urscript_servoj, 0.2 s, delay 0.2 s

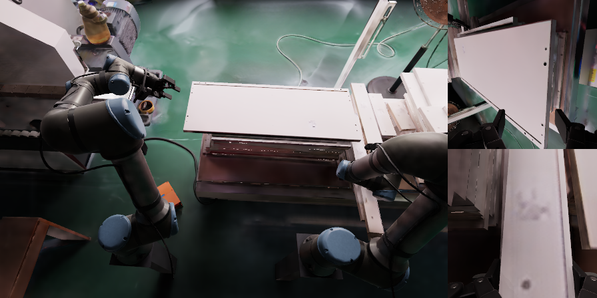R joints -111 -115 -136 1 99 -20, 425 -636 116, 40 1 -92, 0 -100 -1, 82. L joints -69 -112 -94 -76 43 -157, 654 275 339, 12 -73 -68, 1 68 -73, 69. Camera -172 -10 1219, 52 3 -86, 6 -100 -1
servoj([-1.9441, -1.9993, -2.3798, 0.0244, 1.7268, -0.3466]) # right
rq_move(17) # right
servoj([-1.1961, -1.9542, -1.6360, -1.3191, 0.7439, -2.7319]) # left
rq_move(54) # left

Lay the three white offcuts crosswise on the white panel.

servoj([-1.9429, -1.9963, -2.3788, 0.0269, 1.7263, -0.3458]) # right
rq_move(136) # right
rq_move(55) # left
